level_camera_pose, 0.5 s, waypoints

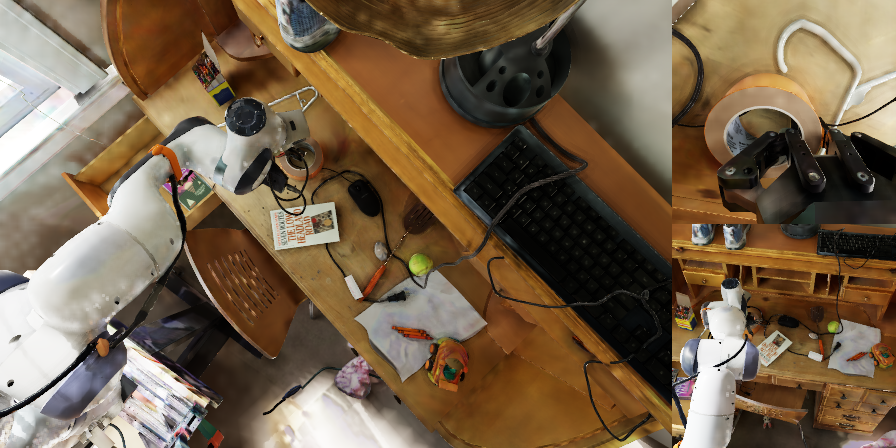R -134 893 274, 6 99 12, -89 0 46, 22. Camera 1091, 0 100 8, 100 0 0
R467723319506599512411500546022

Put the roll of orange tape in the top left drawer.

R463711317506599512411500546000
